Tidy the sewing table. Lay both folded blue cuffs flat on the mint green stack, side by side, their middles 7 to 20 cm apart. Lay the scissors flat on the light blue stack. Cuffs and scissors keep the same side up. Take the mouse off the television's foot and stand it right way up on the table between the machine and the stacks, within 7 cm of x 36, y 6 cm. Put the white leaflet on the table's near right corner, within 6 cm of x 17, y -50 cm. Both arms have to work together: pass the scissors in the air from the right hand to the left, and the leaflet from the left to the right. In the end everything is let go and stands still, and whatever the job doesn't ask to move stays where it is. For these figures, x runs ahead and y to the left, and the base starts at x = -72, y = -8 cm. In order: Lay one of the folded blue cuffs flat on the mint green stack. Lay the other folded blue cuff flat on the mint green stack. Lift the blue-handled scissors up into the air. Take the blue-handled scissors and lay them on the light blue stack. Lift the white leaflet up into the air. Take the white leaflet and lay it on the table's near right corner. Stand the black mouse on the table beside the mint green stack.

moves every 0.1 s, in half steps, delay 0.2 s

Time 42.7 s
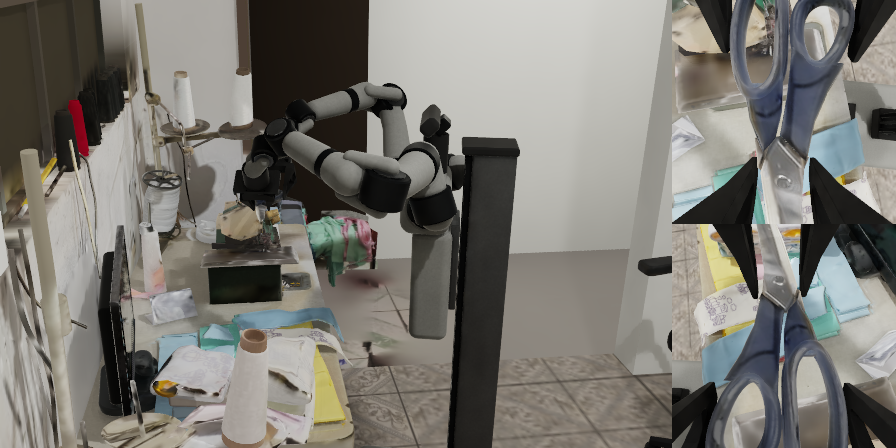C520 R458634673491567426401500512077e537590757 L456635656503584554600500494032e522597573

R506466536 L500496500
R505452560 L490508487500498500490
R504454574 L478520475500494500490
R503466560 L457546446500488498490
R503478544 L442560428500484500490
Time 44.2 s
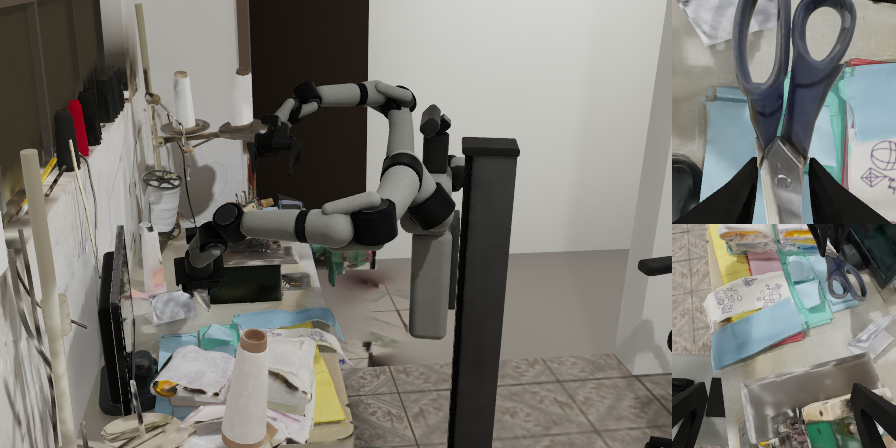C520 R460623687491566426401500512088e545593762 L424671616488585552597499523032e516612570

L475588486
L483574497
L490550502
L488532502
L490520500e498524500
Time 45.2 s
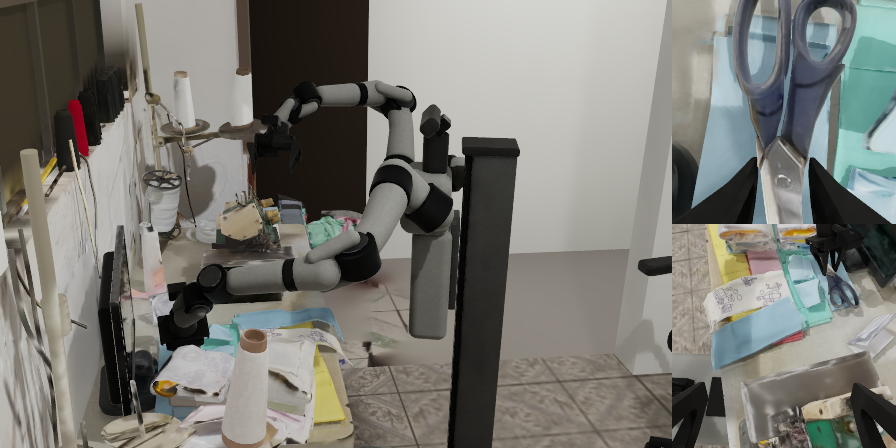C520 R460623687491567426401500512088e545593762 L415700606485584552596499529032e509631573

L496496501
L496496501
hold
hold
hold
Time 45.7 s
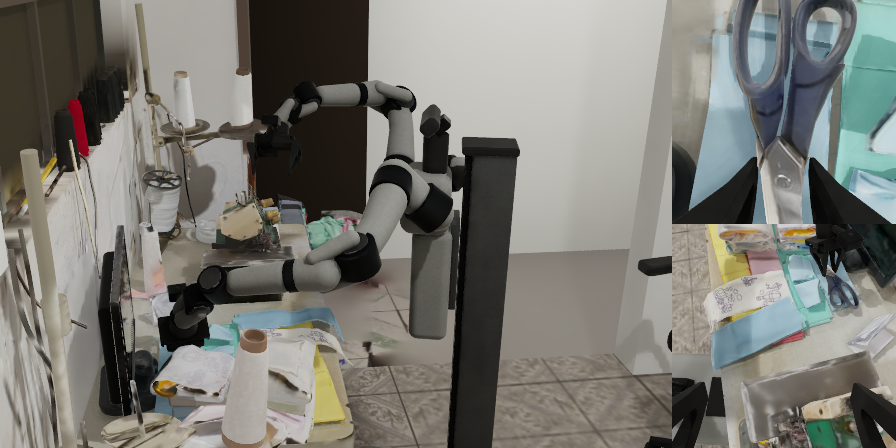C520 R460623687491567426401500512088e545593762 L415700606485584552596499529032e509631573

hold
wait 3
L500498500500498500518
L500496500500498500518
L502476500500500500515
L504456499
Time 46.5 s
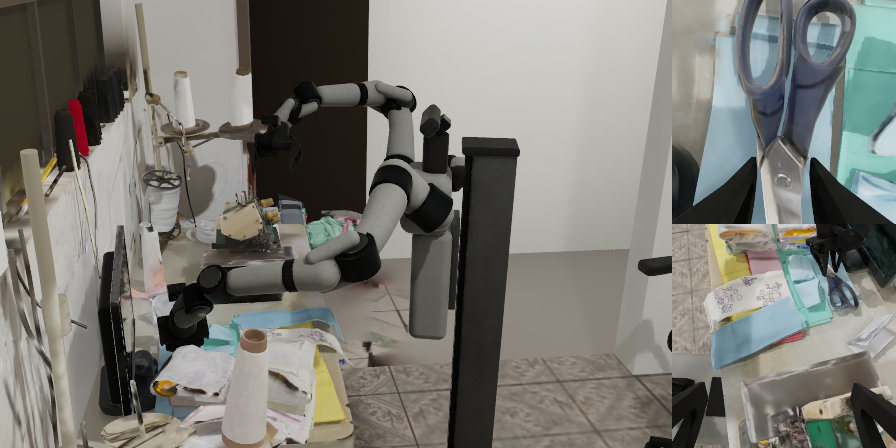C520 R460623687491567426401500512088e545593762 L414700606484584552595500530040e509630573

L502428502
L502414500
L498430511494508503500
L493452521491516506500
L486480537485526510500
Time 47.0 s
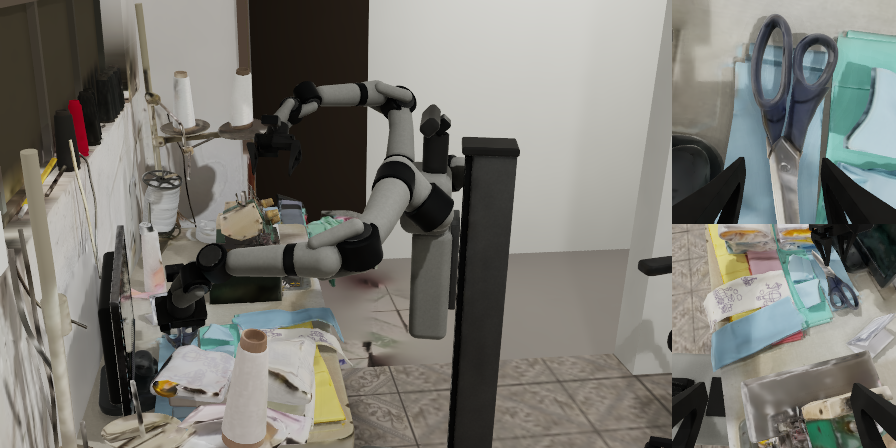C520 R460623687491567426401500512088e545593762 L414687607483584551596501529047e509625573

L480496554482534515500
L476502567478542518500
L476506567476544518500
L470500567477544520500
L470500569477544520500
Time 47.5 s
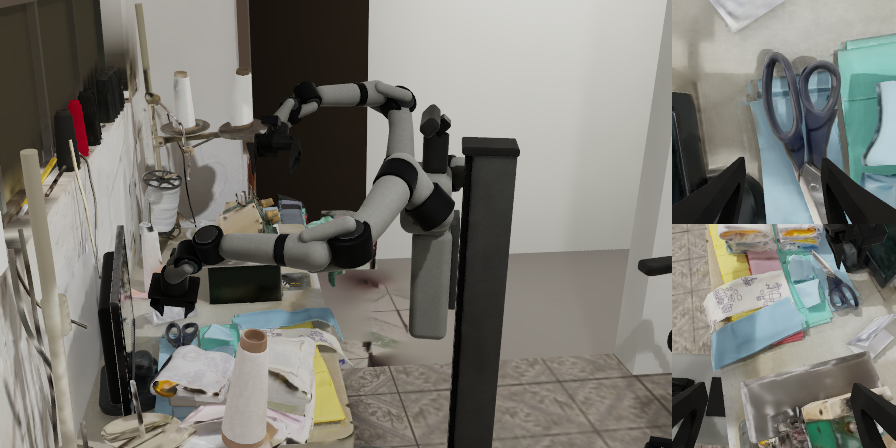C520 R460623687491567426401500512088e545593762 L408683616484590540599517502047e505625577

L472502569475542518500
L472502569475542518500
L470500569475544518500
L472500567475544518500
L474500567476542518500
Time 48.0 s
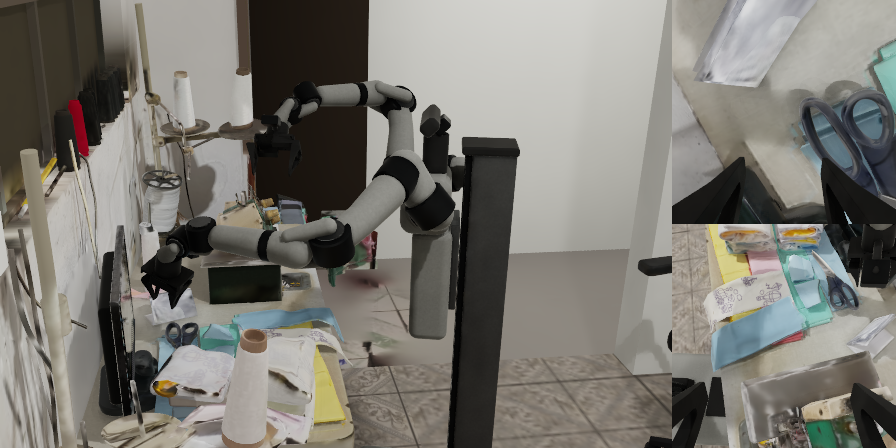C520 R460623687491567426401500512088e545593762 L399683632478594526587531461047e496629587

L474500565478540518500
L476500552482532515500
L481498546486526514500
L487496532491518509500
L491496522495512505500
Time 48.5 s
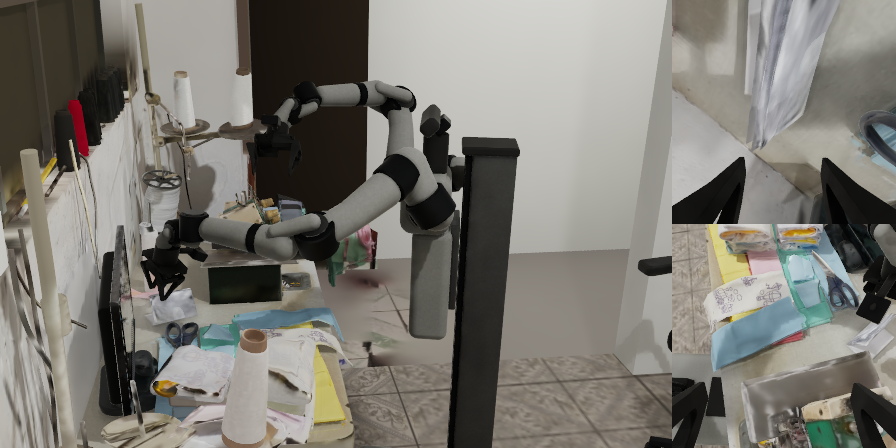C520 R460623687491567426401500512088e545593762 L393684645471595515564531429047e489630599

L495498509498506502500
L499496504
hold
hold
hold
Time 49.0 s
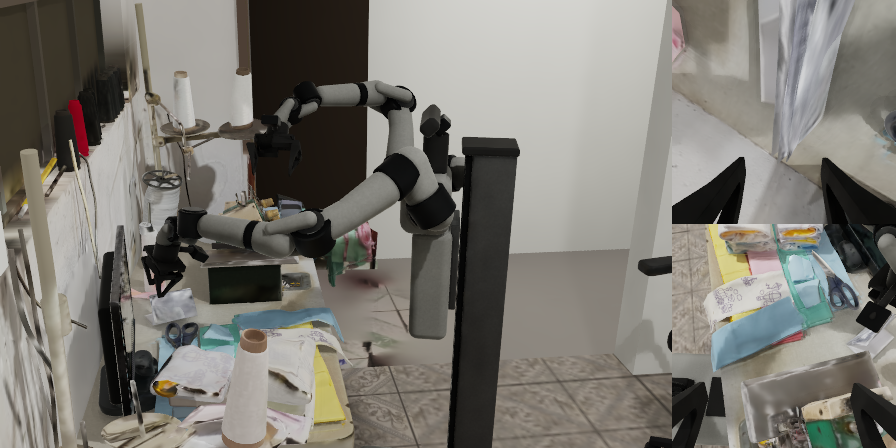C520 R460623687491567426401500512088e545593762 L391684649469594514557530423047e487630603

hold
L498506500500504500500
L496514503500510500500
L496530503500510500500
L499540504500506500500
L501546504
L500550500
L500538500
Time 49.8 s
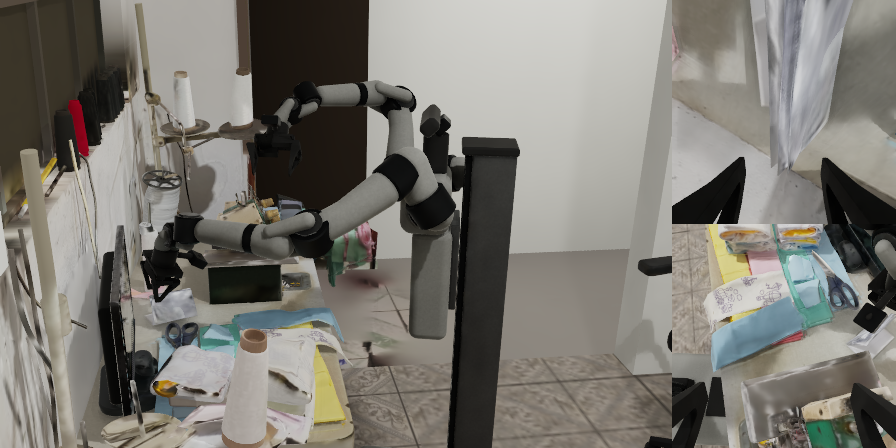C520 R460623687491567426401500512088e545593762 L390689649468594515552531420047e486632605

L502530502
L501514504
L500506502
hold
hold
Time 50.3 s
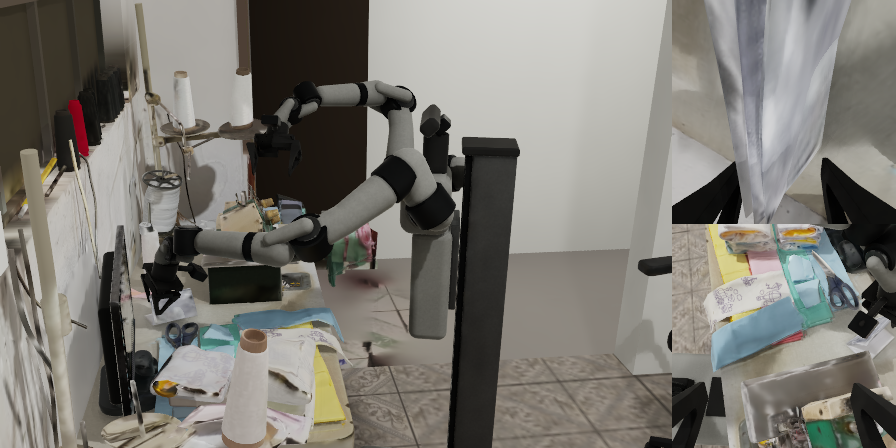C520 R460623687491567426401500512088e545593762 L390696648469594515552530420047e486634607

hold
hold
L502502500500500500460
L502500498500500500460
L502500498500500500467
L502498500500500500488
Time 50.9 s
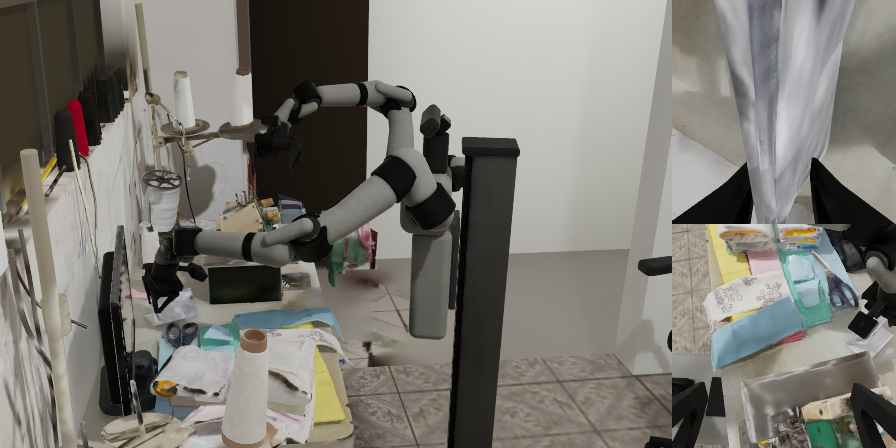C520 R460623687491567426401500512088e545593762 L390696649469594515552530420023e486635608

hold
L502496498
L501498496
hold
hold
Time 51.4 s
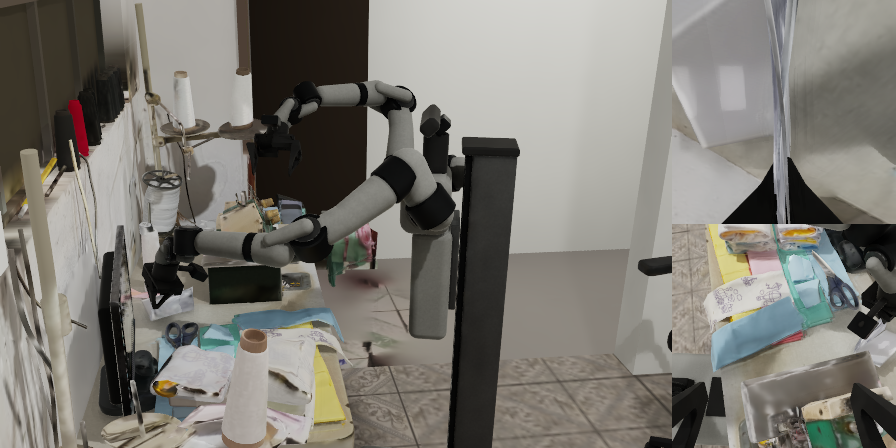C520 R460623687491567426401500512088e545593762 L390696649469594516551531420002e486635607

hold
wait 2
R500498500500498500462 L502492498491498495499
R500498500500498500462 L502484498483496493499
R500500498500500500475 L500470500472494488499
R498498498500500500495 L497456509465496485499
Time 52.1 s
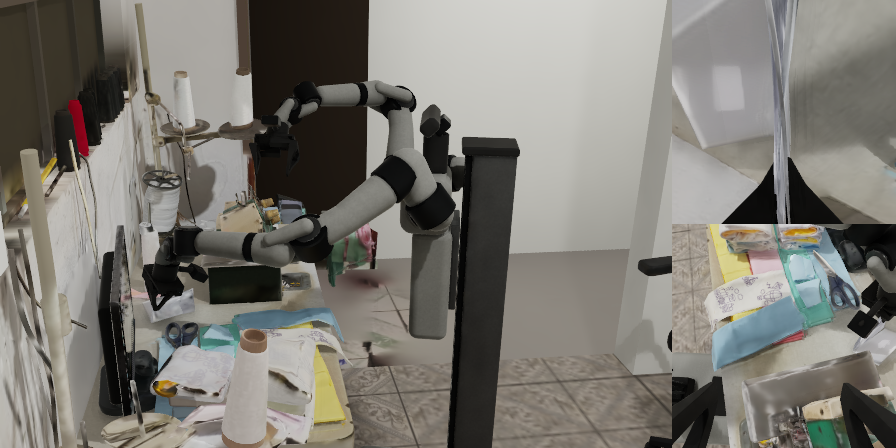C520 R460623687492567426401500511065e544593762 L391696647471595512554526420002e486634609

R500498498 L499454506470494487499
L503456506476494490499
L507462481485492496499
L514466457492488501499
L526452431496478503499
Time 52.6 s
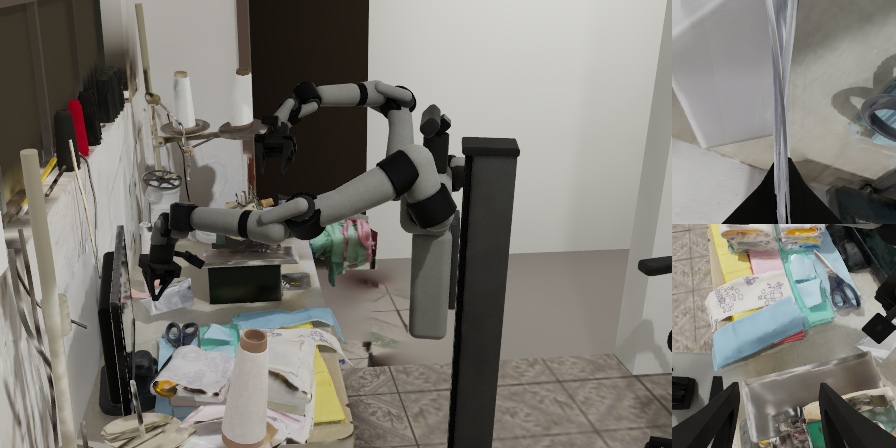C520 R460623687492567426401500511048e544593762 L391689646481597487560501420002e483626619

L536434409498470502499
L558416432510468496499e547428403
L575408460519470491499e554418417
L589396486527470490499
L597390497530468487499
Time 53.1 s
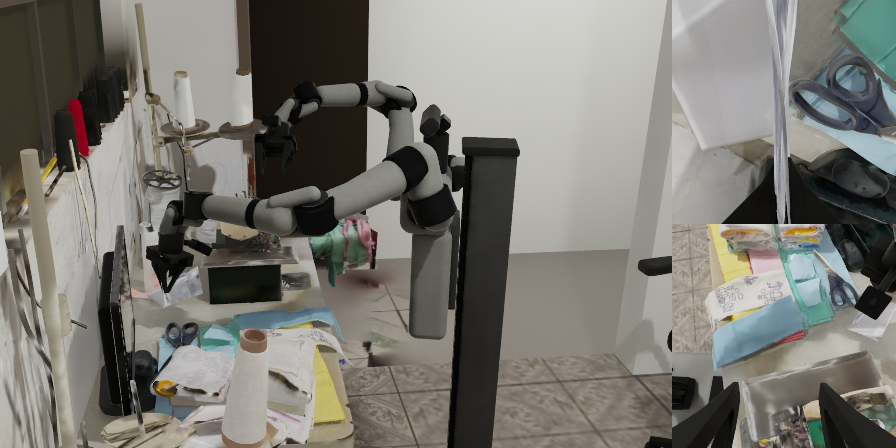C520 R460623688492567426401500511048e545593762 L403678636487598488575502434002e491617601

L607402509532466485499
L608416519534466483499
L610432545534468484499
L603440563534466486499e562450472
L599454573532470487499
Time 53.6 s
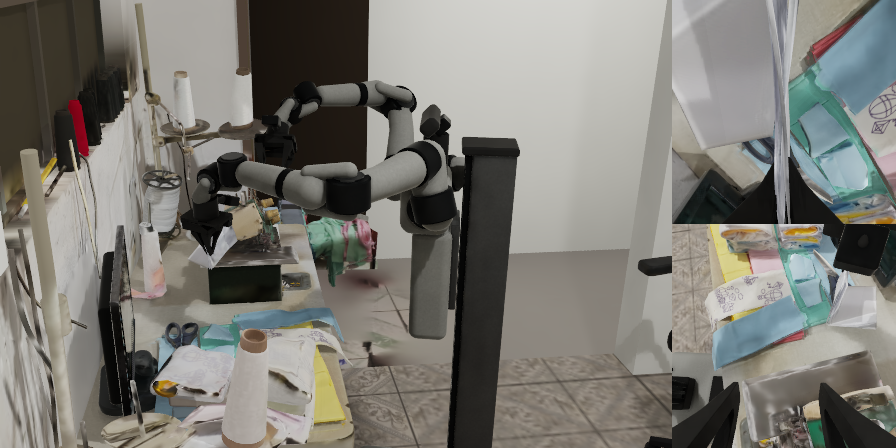C520 R460623688492567426401500511048e545593762 L430655641502599517591505460002e506602585

L588456571529472489499
L566466556523478492499
L549474543517482495499
L529480528512488498499
L519484519508492499499
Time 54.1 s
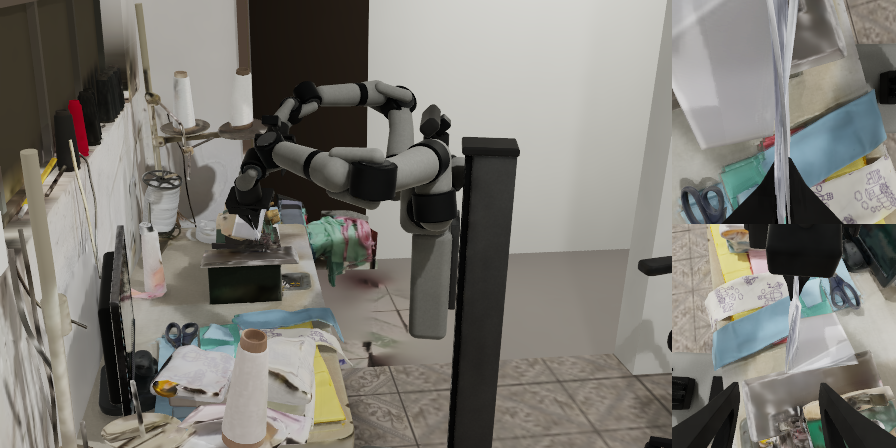C520 R460623687492567426401500511048e545593762 L453647658507590542599500484002e517594580

L504486510
L498490502
L494490501
L494490501
L496490501
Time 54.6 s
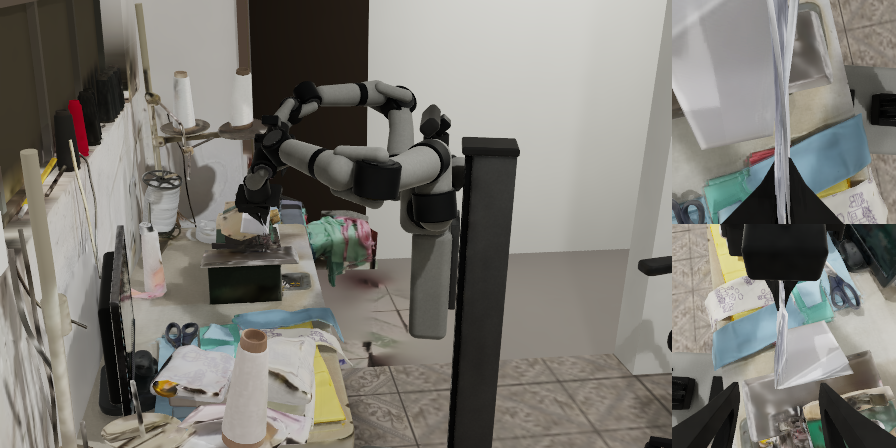C520 R460623687492567426401500511048e545593762 L457646661507588547599498489002e518594579

L496490501
L496492501
L498496500
L498496500
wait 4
R497510480
R494522460
R493532440
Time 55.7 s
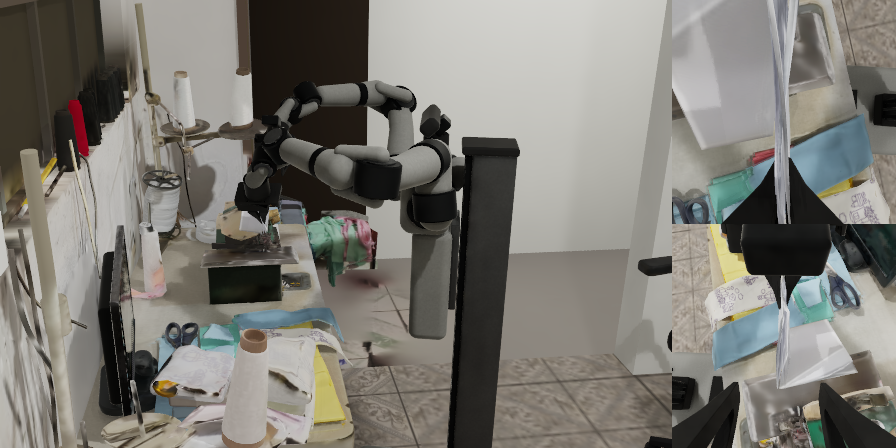C520 R460623687492567426401500511048e545593762 L456645661505588547599500489002e519593579

R492536436
R495534446
R498526462
R499512482
R501504492
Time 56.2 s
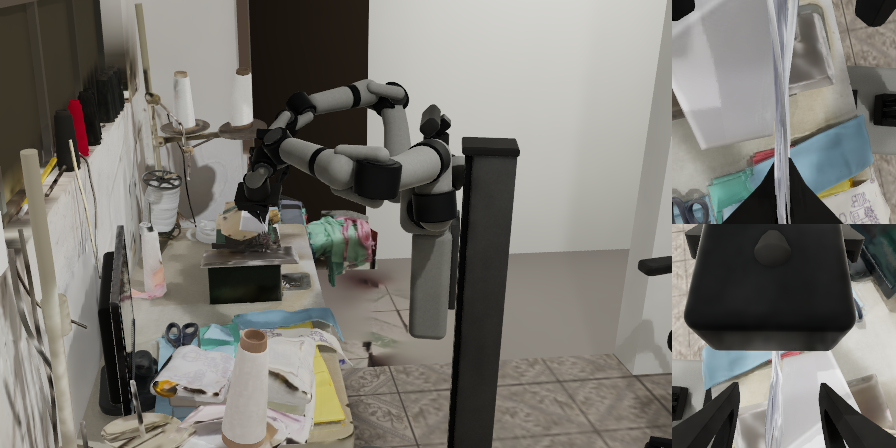C520 R457629675491567426401499511048e538590757 L456645661505588547599500489002e519593579

hold
hold
hold
hold
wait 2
R502500500500500500460
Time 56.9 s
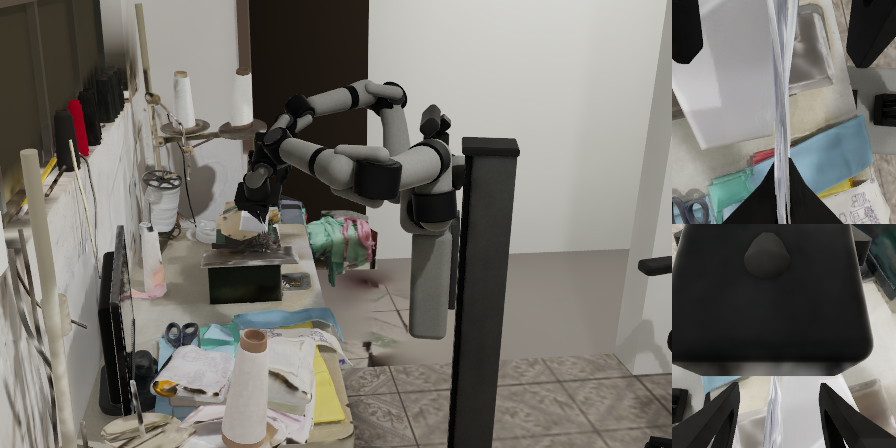C520 R457631673491567426401499512048e537589756 L456645661505588547599500489002e519593579

R500500500500500500460
R500498500500500500465
R500498500500500500485
hold
R498498502
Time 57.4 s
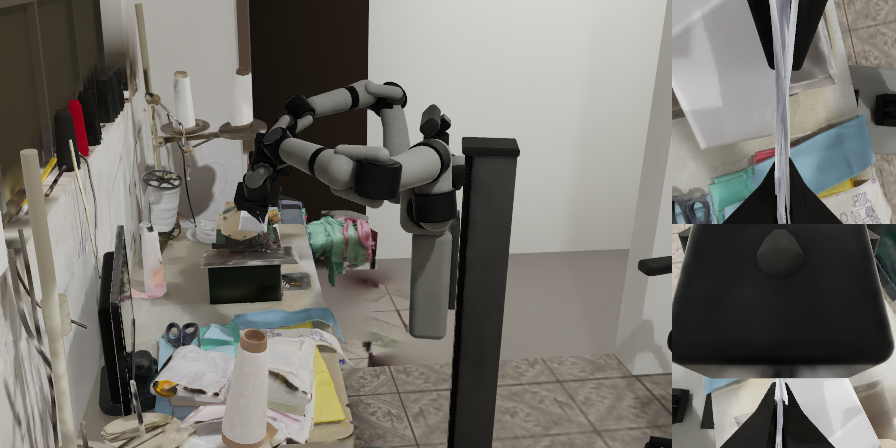C520 R457631673491567426401500511002e537589756 L456645661505588547599500489002e519593579

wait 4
L502498500500502500529
L502496500500502500529
L500496500500500500521
hold
L497488494
L498480490
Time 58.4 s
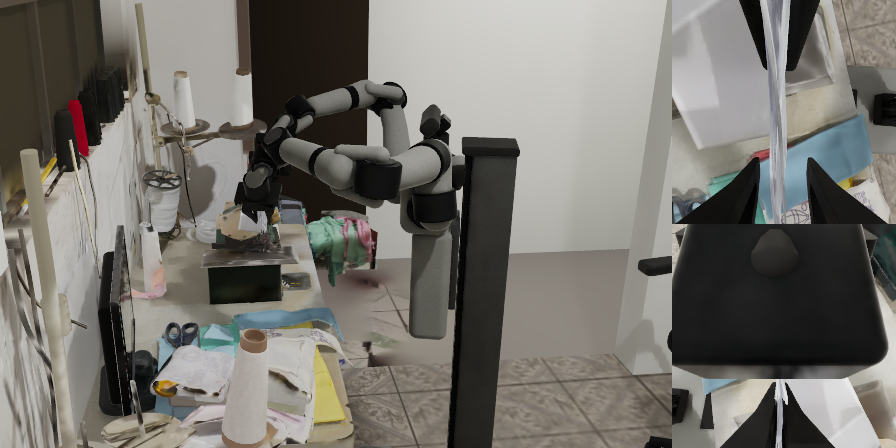C520 R457631673491567426401500511002e537589756 L456645661505588547599500489029e519593579

R509492505492498501498 L497466482
R520484509484496501498 L494458475
R537474518468494501498 L486462466499496504500
R550466524458492503498 L482472462495494507500
R559464543450492504498 L475494457493492509500
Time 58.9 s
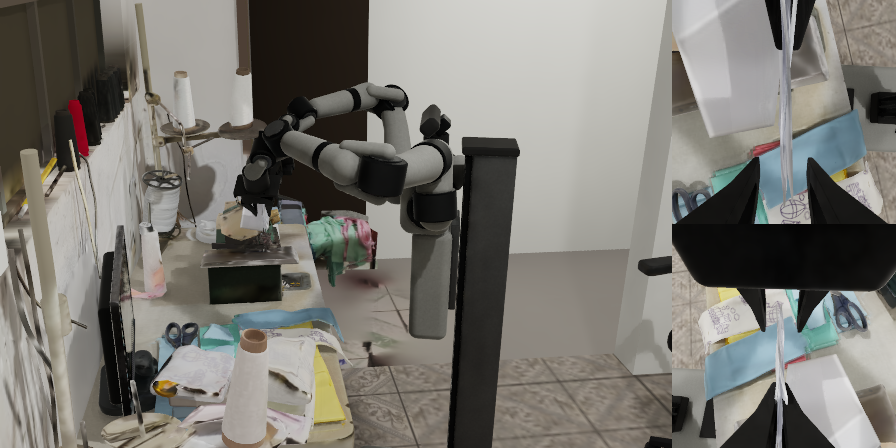C520 R459630674491563423401499511002e539592758 L456639659506588547599499488029e521592579

R567460554448490502498 L457508446490486516500
R564466583452492501497 L440528428487480518500
R540474613458502505498 L454542438488482514500
R525486634466506503498 L452546439486482516500
R518496639476508502498 L450544437485482519500
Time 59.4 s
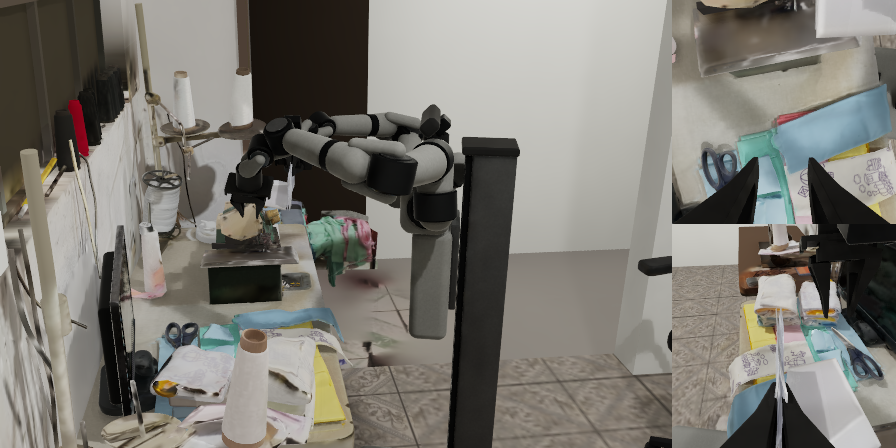C520 R473621688495525403400499505002e556619773 L449638647492591541599510496031e525591577

R510502642480510499498 L450544437485482521500
R510502642480512501498 L451548435487482518500
R512516640484516500498 L451548433487482518500
R511526638488520500498 L451546433485482519500
R513540634492528499498 L451546431485482519500
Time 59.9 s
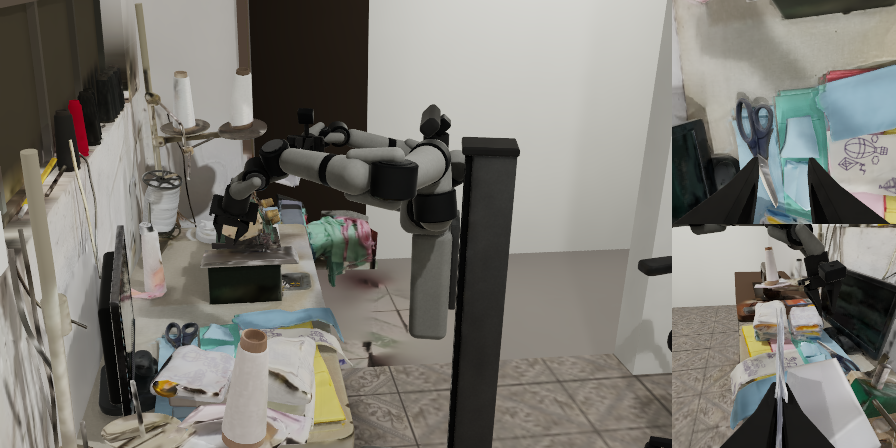C520 R477621722488505401401498512002e570642773 L436648633472592527596527507031e526593575

R512550630494532499498 L451546433485482519500
R516558627496536499498 L453548432485482519500
R514562627498538498498e532554471 L453548434487482518500e481530493
R513566621500540500498e524552472 L454548436487482518500e477534494
R511566620498540502498 L454552438486484516500
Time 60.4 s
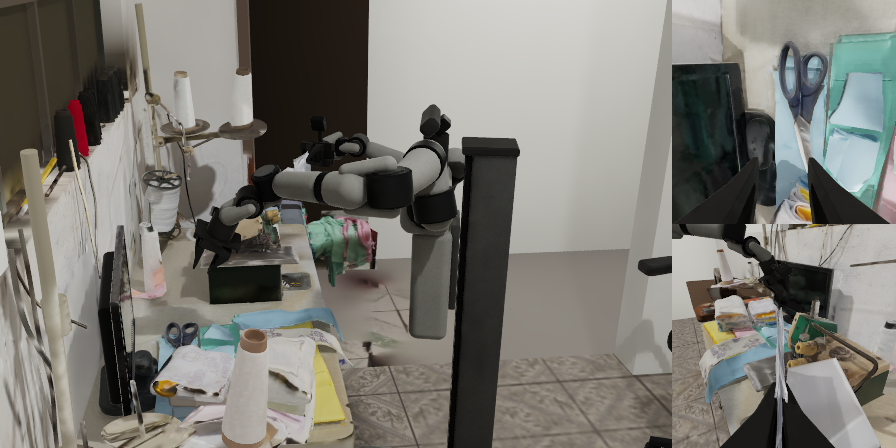C520 R479633754462501408408500538002e580654769 L424658617453588510588545516031e523597574

R505574611500536500498 L454552438486484514500
R498592606501536496498 L451552445488486514500
R492606594503534495498 L452556453490490512500
R492606588504532497498 L452560455492492511500
R488610579503528495498e483522495 L454552463493494509500
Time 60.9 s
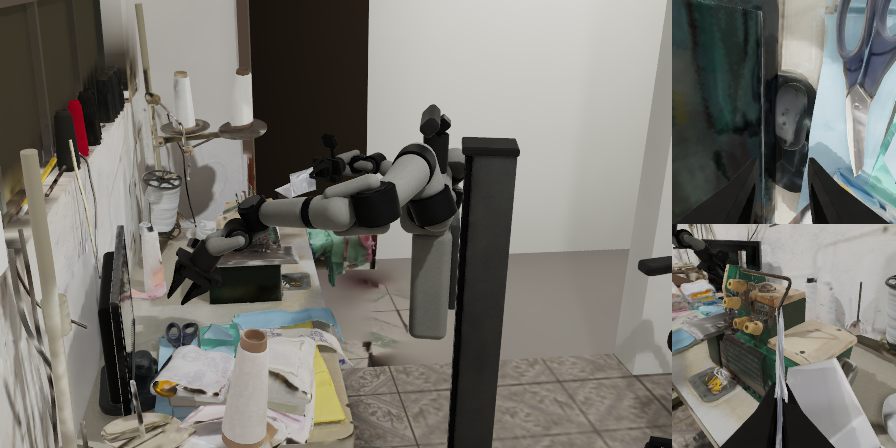C520 R480653782435502424424500565002e584663764 L412670601441580493578559521031e517606574

R488604577505528495498e475520498 L459552472497496505500
R487578559504520499498 L465546481
R489562544504514501498 L467540485
R490546528502508502498 L474534490
R493534521 L479528493
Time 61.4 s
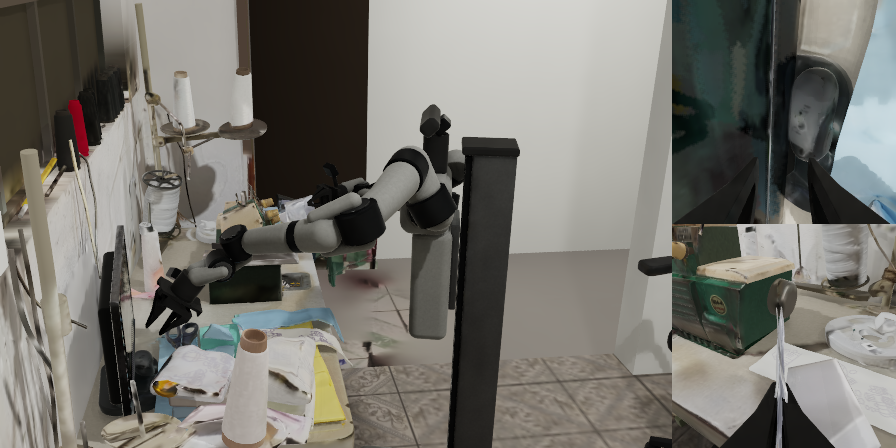C520 R478679799421506440440501580002e581667763 L402681593437577487574564522031e510614576

R496524513 L486522498
R497518509 L490514498
R497516505 L496508501
R498516502 L498504500
R498514502
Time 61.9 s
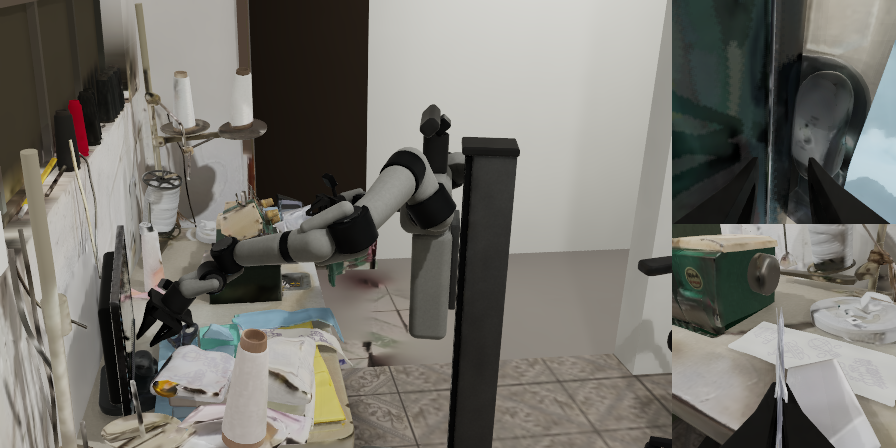C520 R476689804418506443443501582002e575667764 L397686591437577487573564522031e507619578

R498516502
R498508500
hold
hold
hold
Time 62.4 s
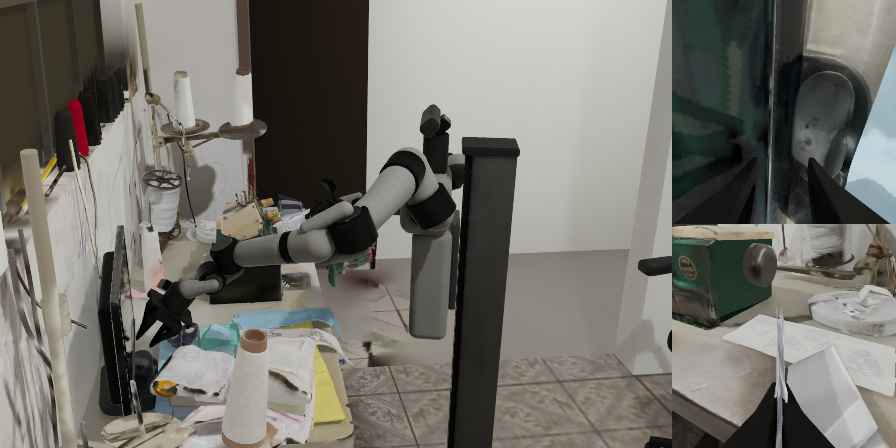C520 R476693805418506444443500582002e572668765 L397687591437577487573564522031e507619578

hold
hold
hold
hold
hold
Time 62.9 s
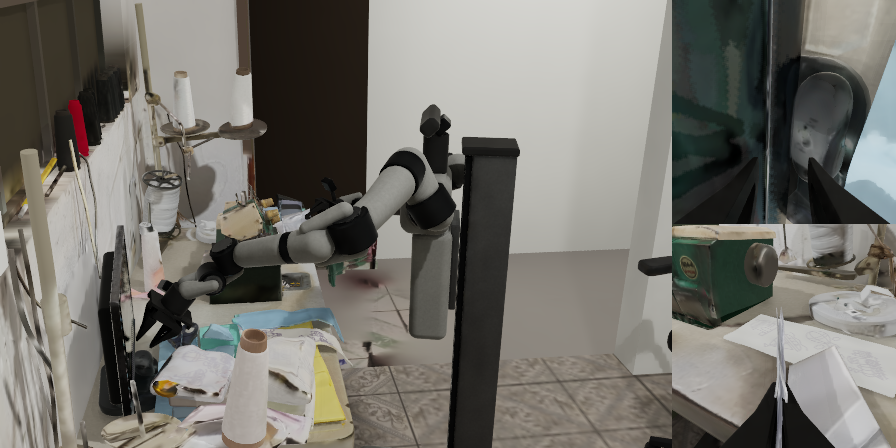C520 R476692804418506443443500582002e572668765 L397687591437577487574564522031e507619578

R502500500502500498540 L500498500500500500470
R502498500502500498540 L500500500500500500470
R500494500500500500540 L489514496500500500485
R499492504500502502531 L479528493
R501468506500502502518 L485538496
R505444507500500500507 L494542503
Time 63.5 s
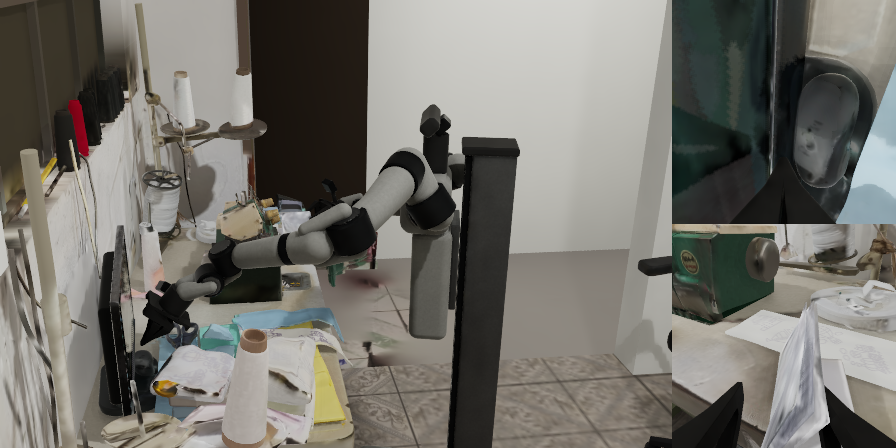C520 R476694804418507443443500582049e573668764 L395688590436576487573565522000e506620578

R517420503 L499532504
R526410500 L498524500
R535428492 L498510500
R538452486 L502508500
R532472485 L504506501
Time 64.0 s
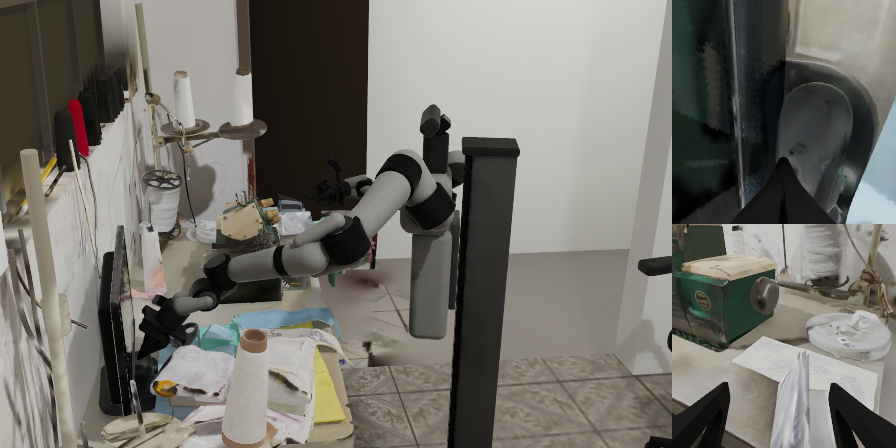C520 R479678806418507443443498582061e579666765 L394696589437577487574564522000e503625580

R525478490 L504506501
R513490492 L502504502
R505496493 L502504502
R501498494 L502504502
R501498494
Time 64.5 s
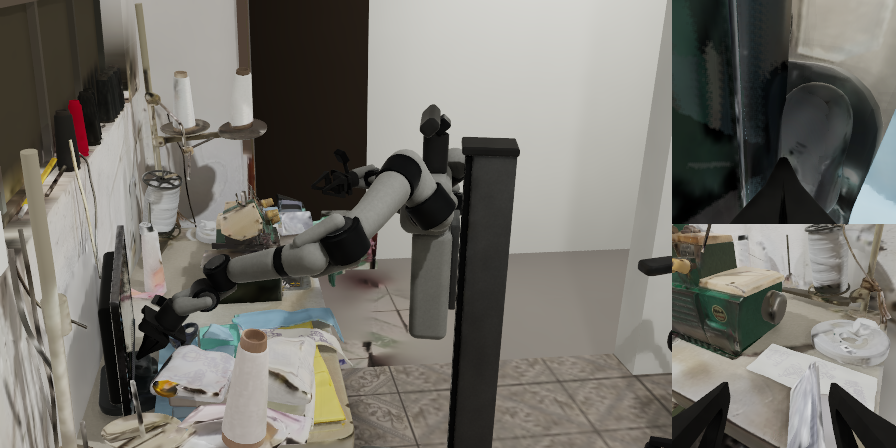C520 R486669805417508444444499583061e585666762 L393696589437576487573565522000e503625580

R501498496
R499496496
hold
hold
hold
hold
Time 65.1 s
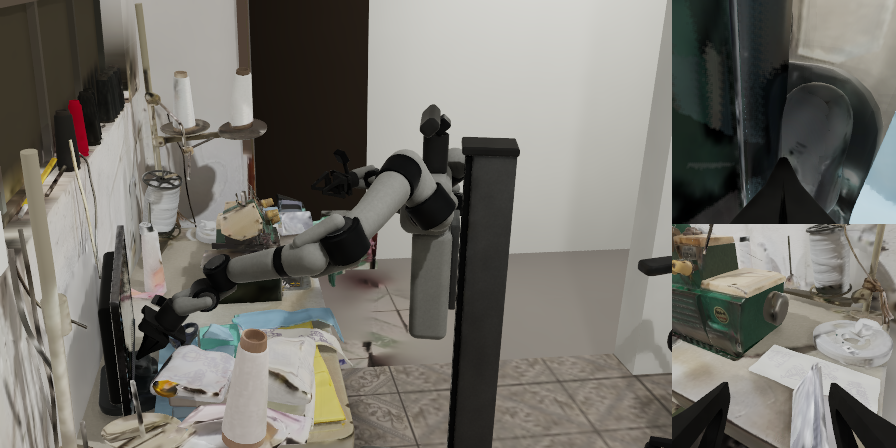C520 R486669804418507444443500582061e585666762 L393696590436576487573565522000e503625580

L506502499
L508506501
L519506503
L527506506
L536506509
L541506504
L543506503
L543506503
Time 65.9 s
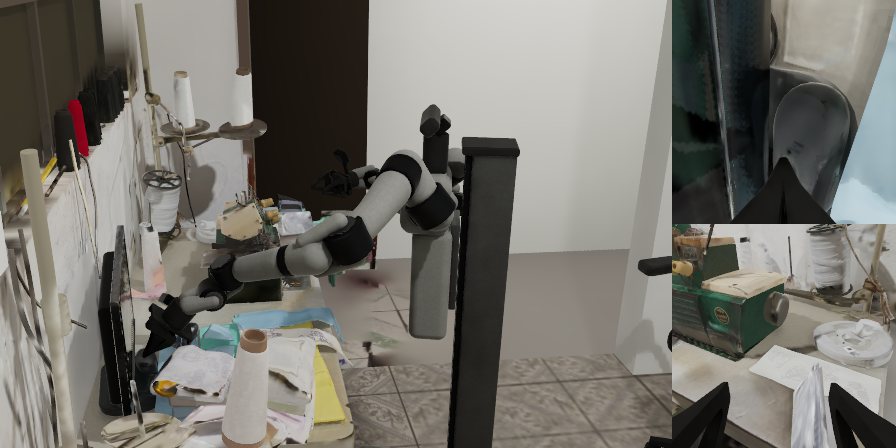C520 R486669804418507444443500582061e585666762 L397696592435575488572566521000e505624578

L536506500
L530504499
L522488497
L514472496
L506468497505500493500
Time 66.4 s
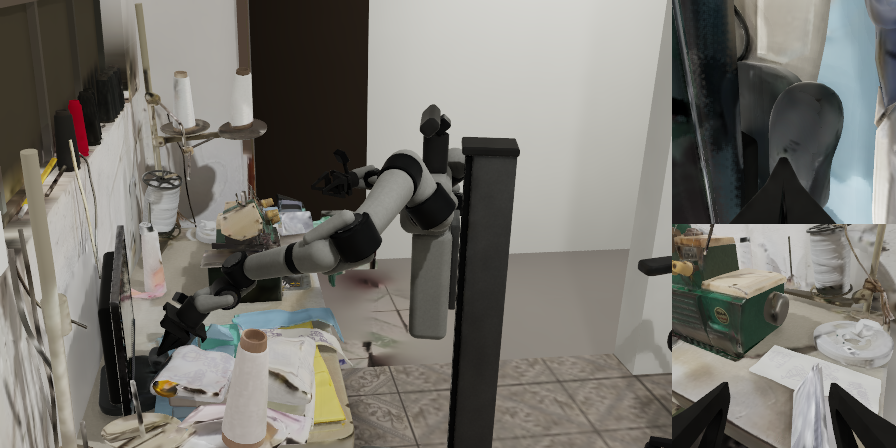C520 R486669804418507444443500582061e585666762 L404696594435575488573565521000e508622576

L500470498511502492500
L494468501520506487500
L492470499527508480500
L489466496533508477500
L491470497534510474500
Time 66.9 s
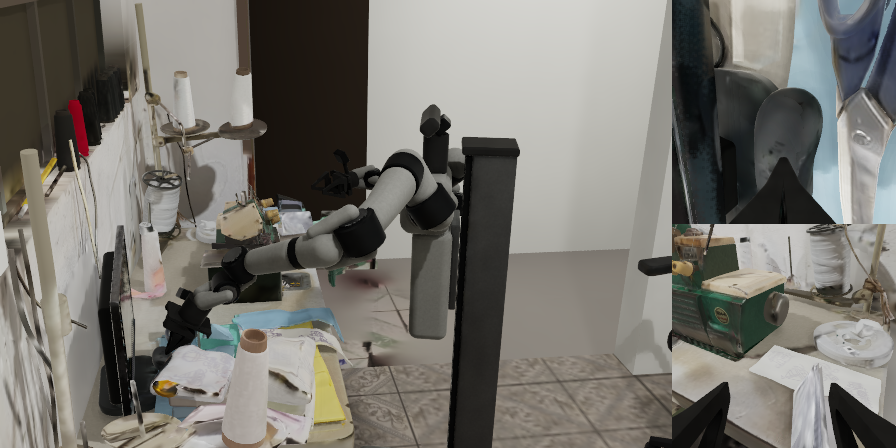C520 R486669804418507444443500582061e585666762 L407696596446584499581553525000e510619575

L494474501534510474500
L494478503531508475500
L498486512527508480500
L496484515522508484500
L495484509515506490500
